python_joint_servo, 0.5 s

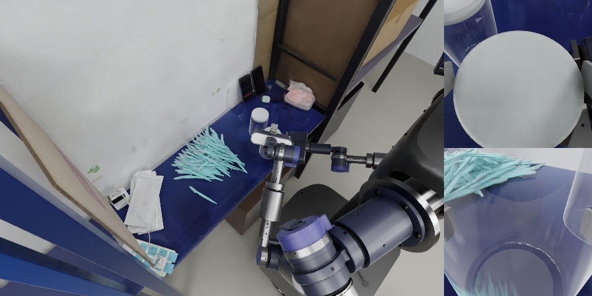R joints 84 -108 -101 -77 141 1 -159, 435 -24 60, 84 48 -27, 50 -87 1, 84. L joints 69 98 -53 -100 -10 72 3, 435 -22 156, 37 -63 -68, -87 -50 -1, 86. Camera 85 635 1160, 38 -38 -84, -70 -71 0
right.servo_j([1.458, -1.884, -1.757, -1.349, 2.454, 0.012, -2.774])
right.gripper.move(0.084)
left.servo_j([1.209, 1.709, -0.924, -1.748, -0.180, 1.261, 0.049])
left.gripper.move(0.086)

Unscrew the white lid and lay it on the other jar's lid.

right.servo_j([1.460, -1.887, -1.770, -1.363, 2.461, -0.045, -2.762])
right.gripper.move(0.080)
left.servo_j([1.313, 1.915, -0.754, -1.648, 0.515, 1.361, -0.587])
left.gripper.move(0.082)
